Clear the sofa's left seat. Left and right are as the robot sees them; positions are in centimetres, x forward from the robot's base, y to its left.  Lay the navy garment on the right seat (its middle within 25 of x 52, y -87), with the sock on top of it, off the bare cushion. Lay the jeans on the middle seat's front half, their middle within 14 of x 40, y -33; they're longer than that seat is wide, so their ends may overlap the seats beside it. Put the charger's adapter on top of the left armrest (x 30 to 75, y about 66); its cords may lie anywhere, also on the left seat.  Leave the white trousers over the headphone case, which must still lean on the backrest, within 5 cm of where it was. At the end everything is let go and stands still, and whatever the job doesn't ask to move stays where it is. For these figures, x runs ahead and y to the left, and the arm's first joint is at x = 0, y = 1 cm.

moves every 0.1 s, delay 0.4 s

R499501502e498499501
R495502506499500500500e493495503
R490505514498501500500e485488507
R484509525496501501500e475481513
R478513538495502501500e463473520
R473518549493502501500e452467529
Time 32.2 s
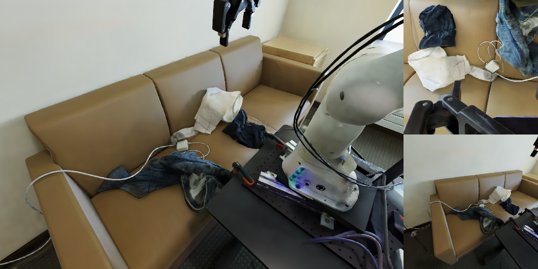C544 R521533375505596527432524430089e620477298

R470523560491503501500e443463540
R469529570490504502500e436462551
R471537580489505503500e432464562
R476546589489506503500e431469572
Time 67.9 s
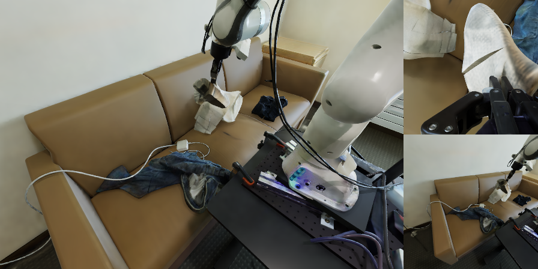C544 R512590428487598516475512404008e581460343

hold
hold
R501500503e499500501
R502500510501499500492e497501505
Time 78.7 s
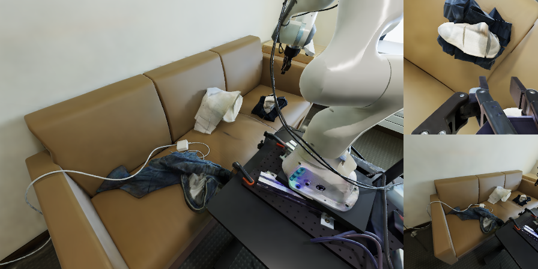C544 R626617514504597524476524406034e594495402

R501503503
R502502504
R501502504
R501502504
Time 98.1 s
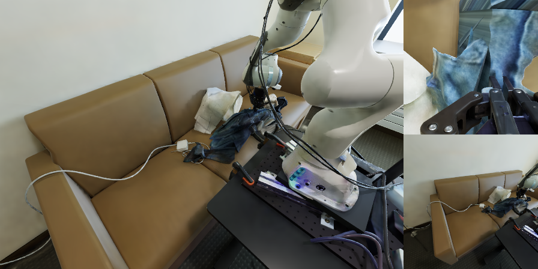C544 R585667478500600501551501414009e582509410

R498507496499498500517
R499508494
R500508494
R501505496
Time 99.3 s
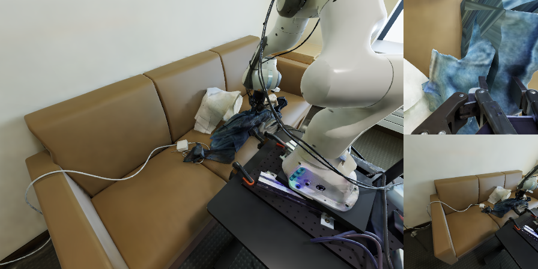C544 R584671478500600500553500415035e583512411

R499435496
R496420488498500500512
R494412480497501500512
R495433477496501500529
R491435473497502499519
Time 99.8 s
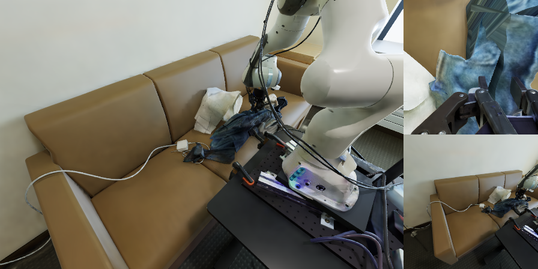C544 R584662482500600503553503416035e583506408

R487436471497502499517
R483432471497502499522
R481426471497503499516
R484432473497503499525
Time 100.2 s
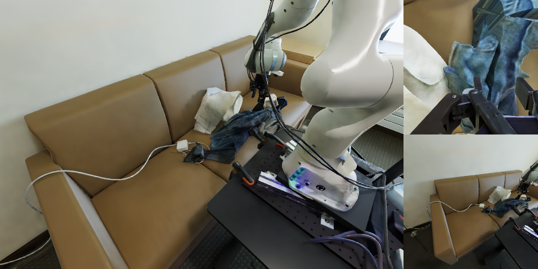C544 R583643481499600503554503416058e583493401

R488440474498503499518
R495462477498503499508
R499480480498503498500
R502492483498503498500
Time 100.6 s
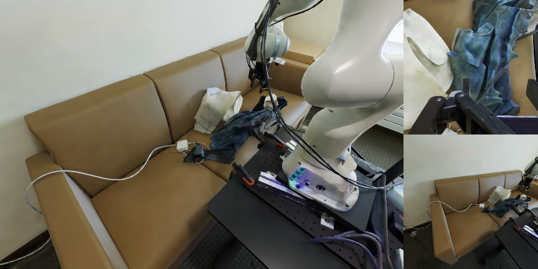C544 R576623478499600502555502416084e582481390

R502498486498503499500
R501498488498502499500
R500496490498502499500
R499495491
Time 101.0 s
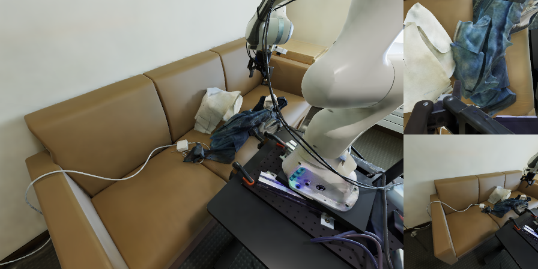C544 R575616475499600502554502416089e582476384

R499494493
R499495495
R500496497
R501498499
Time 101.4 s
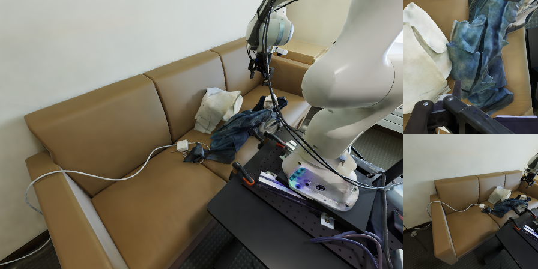C544 R576617474500600500553501415089e581476383

hold
R500502501
R500502501
R500502501
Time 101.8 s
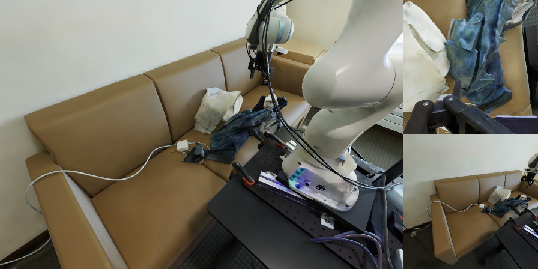C544 R576615472500600500553500415089e581475382

R500502502
R500502502
R500502502
R500502502
R500502502
R495505504e498504505
R480515509501502501500e494510513
R457530516502504502500e486521525
R429549523503507504500e477535539
R402570526504509506500e466551551
R421560522503507505500e472545543
R410571516502510507500e466556545
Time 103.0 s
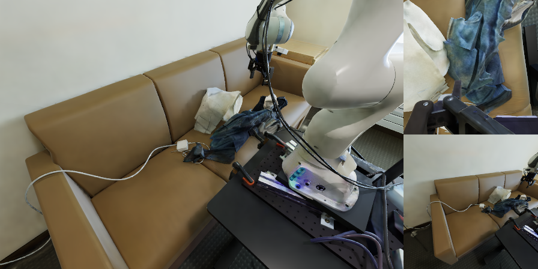C544 R573616472500600500552500414089e579477384

R397580509501513509500e461567544
R420561508502511508500e471553532
R404573497501513510500e463565531
R394583483500517512500e458575527
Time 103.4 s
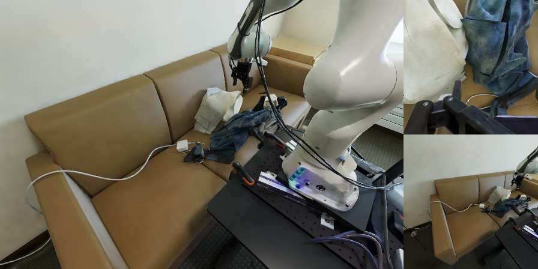C544 R544636475495600502545504411089e570489394

R418564487499514510500e468560519
R411573475498516511500e464569515
R412576467497519512500e463575509
R411578457496521513500e464579504
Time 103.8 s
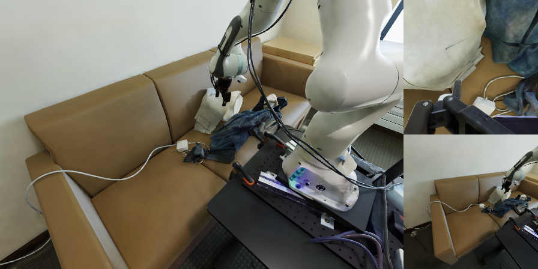C544 R515656470487599503533507406089e559505402

R419576453496521512500e466578499
R436565460496518510500e472568496
R458546476498515507500e482550496
R478525494499510505500e492531498
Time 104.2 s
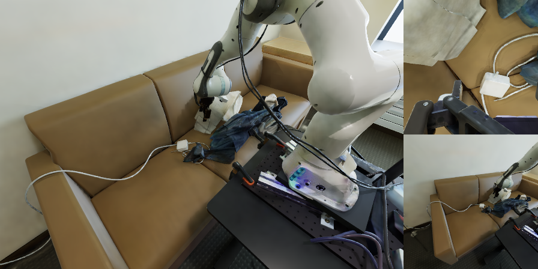C544 R493674458479598501520505402089e550521404

R490509506500507503500
R496500510501505502500
R497498509501504502500
R499500505500503502500
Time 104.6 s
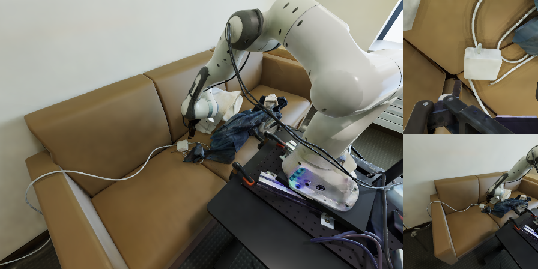C544 R477691444473596500507502400089e542536403

R500501503500503501500
R499501502
R499501501
R498501501
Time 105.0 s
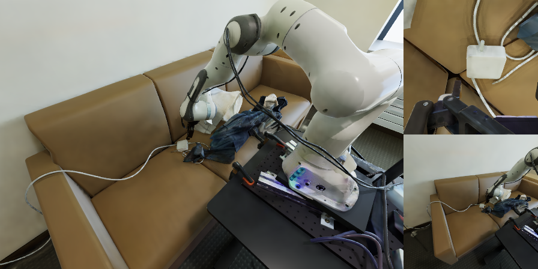C544 R476691447472596501504503400089e542538403

R498501500
R498501500
hold
hold
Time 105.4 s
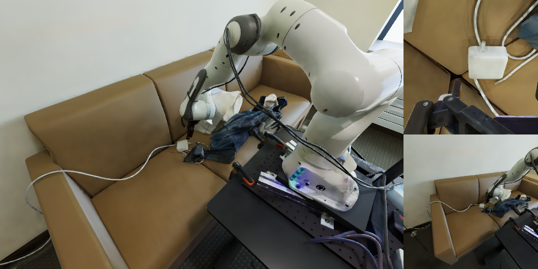C544 R476691447472596502501502400089e542538403

hold
hold
hold
hold
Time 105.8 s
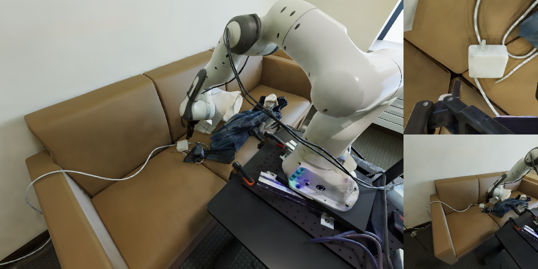C544 R476691447471596502502503400089e542538403

hold
hold
R496512500
R493524501
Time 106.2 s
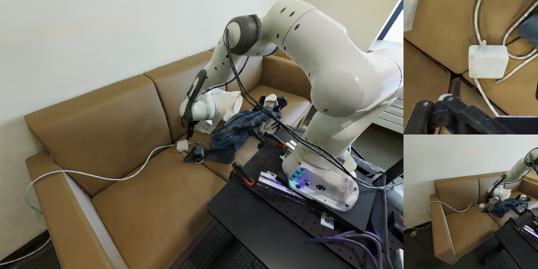C544 R476691447471596502502503400089e541540403

R488538501
R486548502
R485553503
R489540505
R489538507
R488537507
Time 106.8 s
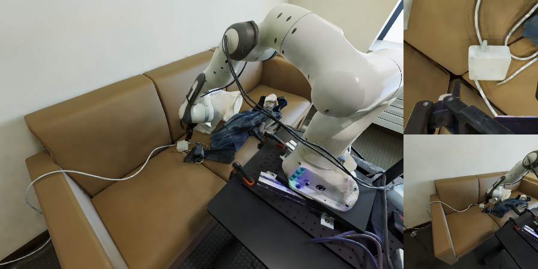C544 R473698447471596502502503400089e540547402

R488533507
R489531506
R493522505
R496513505
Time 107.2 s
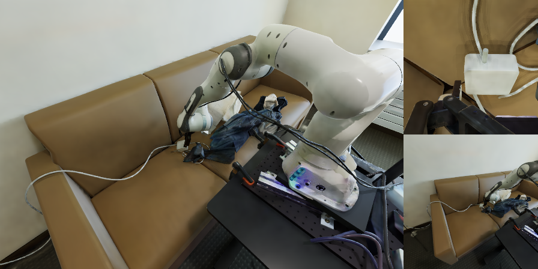C544 R470710447470595502503503400089e539560398

R498506504500500499460
R500501504499500498460
R500499503499500498460
R501499501498500498460
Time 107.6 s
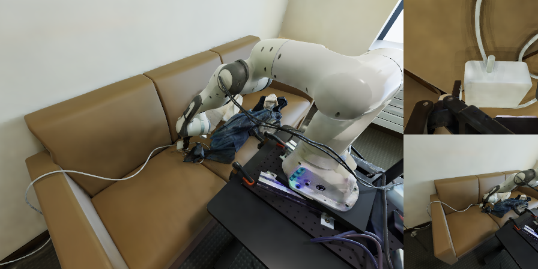C544 R468718447470595503503504400089e539570395

R501500500499500498460
R501500500500501499460
R501500500500501499460
hold
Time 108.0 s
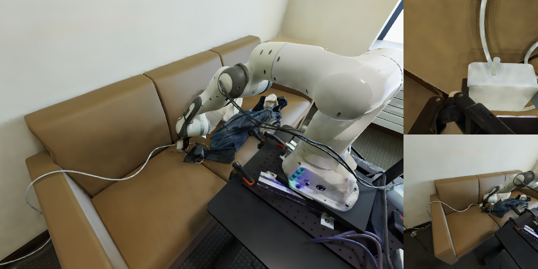C544 R467718448470595502504503400072e539572394

hold
hold
hold
R503488498
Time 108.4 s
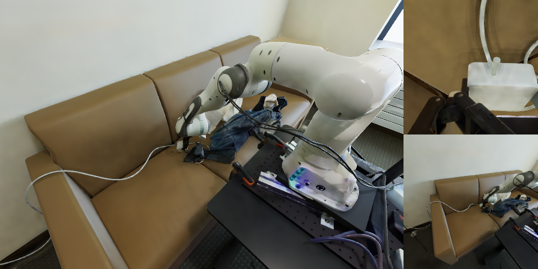C544 R467718448471596502503503400072e538572394

R505476496
R508458492
R510442489
R510427483
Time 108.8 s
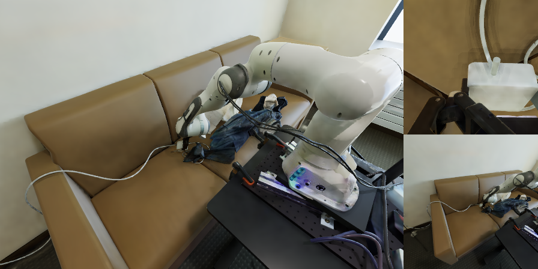C544 R467718448471596502503503400072e538569394

R511417477
R510433477
R510430472
R509428469
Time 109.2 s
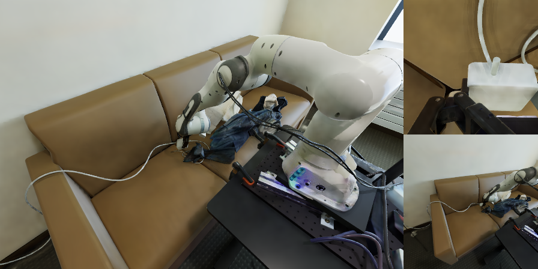C544 R468709448471596504503505400072e537561397

R508421467
R507436472
R508431472
R508427472
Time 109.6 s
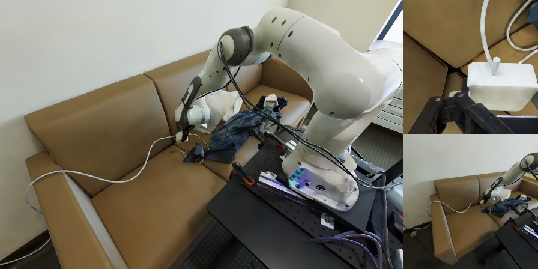C544 R468692445472596503503504400072e537541399

R508420470
R507435474
R508431473
R508428471
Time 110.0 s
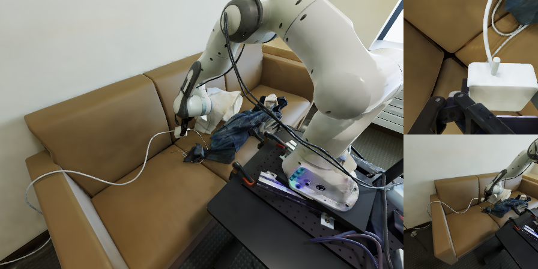C544 R468673439472596503503504400072e538521397

R508421468
R508414466
R508432471
R509432471
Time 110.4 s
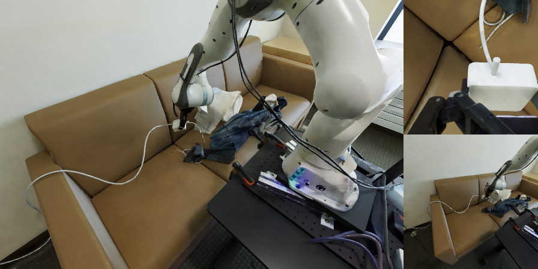C544 R468658435471596503503504400072e540507392

R509433471
R508437473
R507440474
R507456479
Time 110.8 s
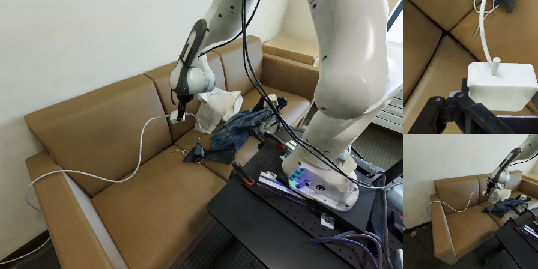C544 R468637429471596503503504400072e545490383

R507472484
R507485488
R505492491
R504493492
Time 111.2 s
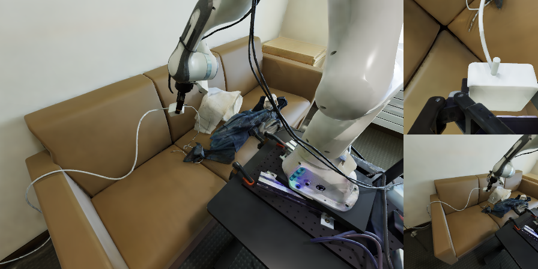C544 R469623425471596502503503400072e549481376

R502492493
R501491494
R500491495
R501493497
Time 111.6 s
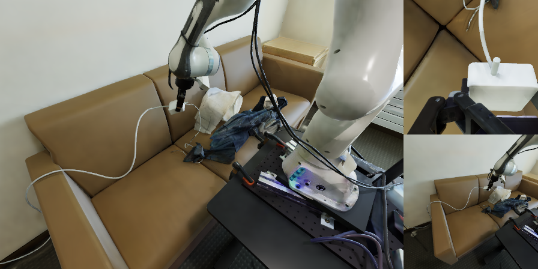C544 R470622424472596502502503400072e551479373

R501496498
hold
hold
R499502502
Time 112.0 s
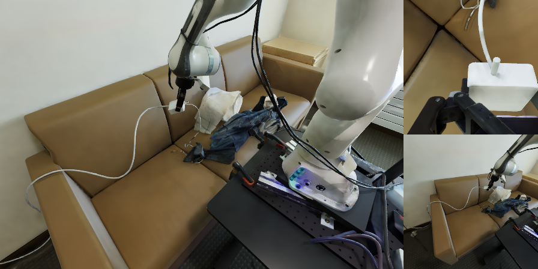C544 R470620422471596502502503400072e552478372

R499502502
R499502502
R499502502
R499502502
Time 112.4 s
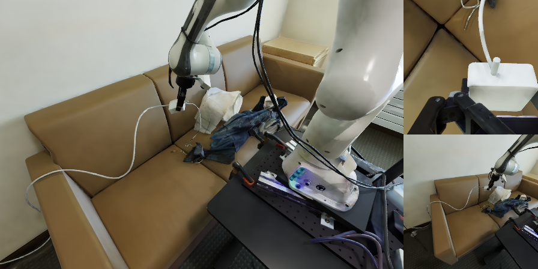C544 R471619422471596502503503400072e552477371

R499502502
R499502502
R499502502
R495502501e497503502
R485503496e493505502
R468503489498500501490e486509501
R448504478497500501490e476514500
R429506466496501500490e466520497
R415509455495501500490e457525493
R406512445495501499490e451530489
R402515436496501498490e446535483
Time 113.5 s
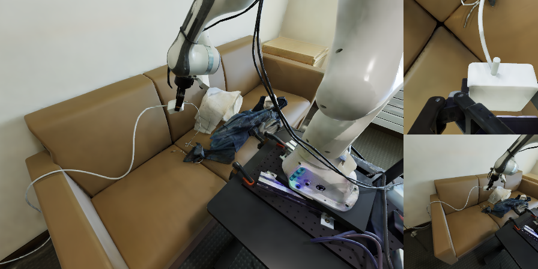C544 R463619418470595501504502400072e548479370

R401517427497502497490e443539476
R403519417498502496490e443543469
R407520408500502496490e444545461
R412520400502502496490e447547454
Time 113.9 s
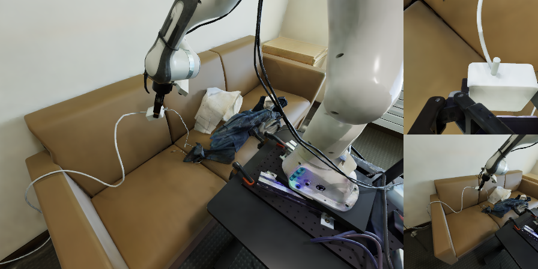C544 R437619399469595495505496400072e537485365

R420520395504502496490e452549448
R429520392505502497490e458549443
R439519393506503498490e465549441
R448517397507503500490e472547442
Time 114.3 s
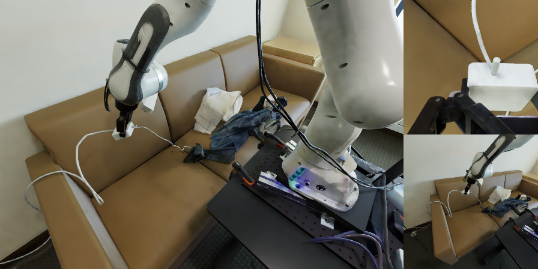C544 R413622371471595492505494400072e525494356

R458515404508503501490e478545445
R466514415508503502490e484541450
R474512430507503502490e489537457
R480510448507502502490e492531466
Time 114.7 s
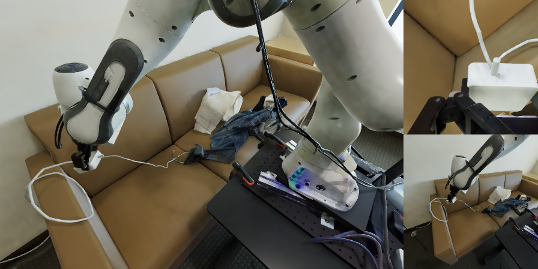C544 R394626330473596495505496400072e514506337

R484508470506502502490e494524477
R488506489505503501490e496518488
R491505503505503501490
R493504508505503501490
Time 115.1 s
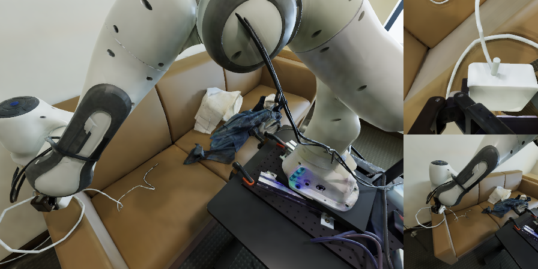C544 R389628306472596497505498400072e511513326

R494504508505503501490
R495504505504502501490
R496505504504502500490
R495504502503502501490
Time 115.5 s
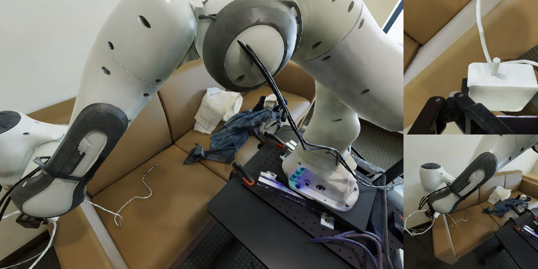C544 R387629302472596498505500400072e510516322

R495502501
R497500500
hold
hold
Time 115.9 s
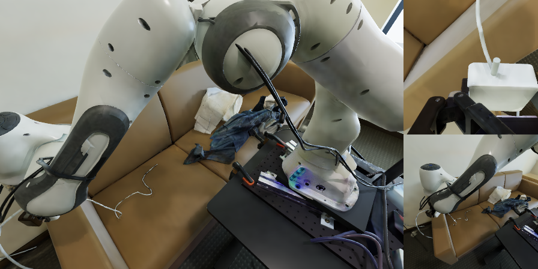C544 R387630304472596501504502400072e510517322

hold
hold
hold
hold
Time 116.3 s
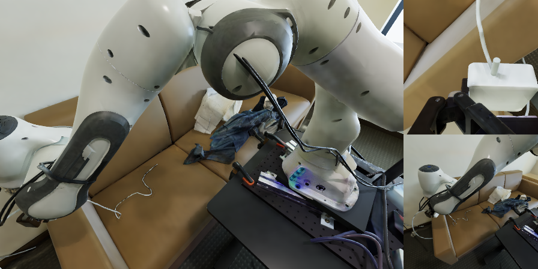C544 R386630303471596502503503400072e510518322

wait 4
R502513500
R502526500
R501540499
R499550499
R494541498
R491532498
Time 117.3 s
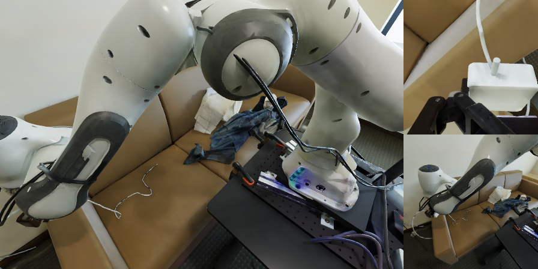C544 R387633304472596503503504400072e509520321

R489524498499500503490
R489513498499500503490
R490506498499500503490
R491503498499500503517
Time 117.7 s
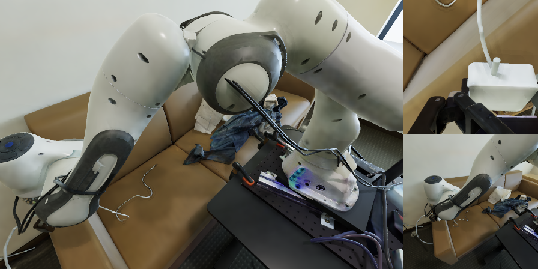C544 R389645304474596503503504400072e508526321

R493502499499500503517
R494502499499500502517
R494503499499500502515
R497505500
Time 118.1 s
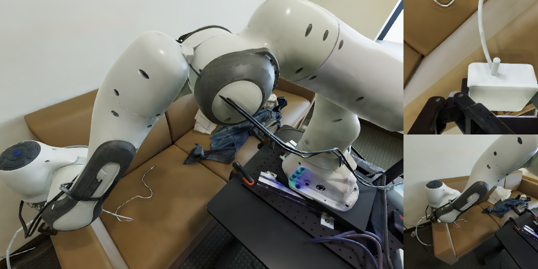C544 R388647304473596503503504400073e507529321

R499507500
R500507500
R500504500
hold
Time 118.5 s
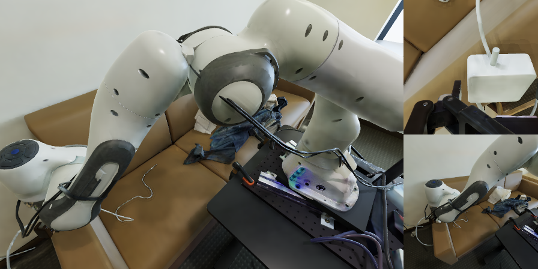C544 R386646303472596502503503400089e507530321

hold
R500498500
hold
R504490500
